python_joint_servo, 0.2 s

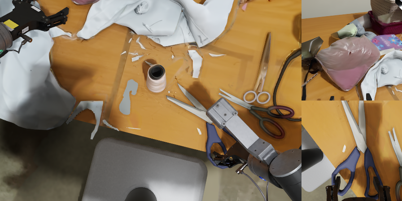R joints 91 68 -126 -132 88 46 -21, 264 -165 34, 15 20 -97, 80 -60 0, 69. L joints 8 19 -19 -117 1 53 -43, 465 305 129, 78 -26 -57, -31 -95 2, 70. Camera 214 9 764, 15 4 -99, 24 -97 -1
right.servo_j([1.590, 1.187, -2.191, -2.299, 1.543, 0.809, -0.373])
right.gripper.move(0.069)
left.servo_j([0.142, 0.327, -0.336, -2.044, 0.018, 0.922, -0.744])
left.gripper.move(0.070)

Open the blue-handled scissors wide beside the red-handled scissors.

right.servo_j([1.605, 1.193, -2.186, -2.292, 1.539, 0.820, -0.348])
right.gripper.move(0.028)
